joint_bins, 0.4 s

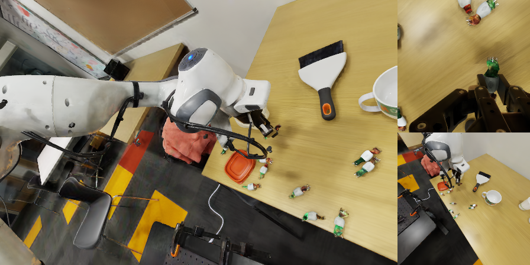R joints 8 32 -27 -121 27 149 11, 540 -197 101, 1 0 -100, 78 63 1, 20. Camera 239 -514 631, 37 72 -59, 26 -69 -67

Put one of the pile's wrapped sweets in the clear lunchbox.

137 133 133 147 117 115 133 0
